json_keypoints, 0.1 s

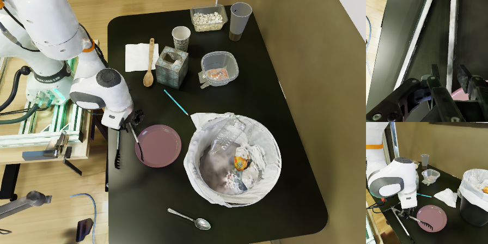R 274 -187 40, 0 1 -100, 93 36 1, 32. Camera 464 -661 994, 2 45 -89, 100 -6 0
{"arm": {"points": [273.8, -188.7, 160.1, 249.5, -196.5, 39.9, 298.4, -177.5, 40.3]}}

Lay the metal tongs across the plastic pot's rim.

{"arm": {"points": [275.7, -188.0, 145.3, 251.2, -196.4, 25.3, 299.5, -177.1, 25.3]}}
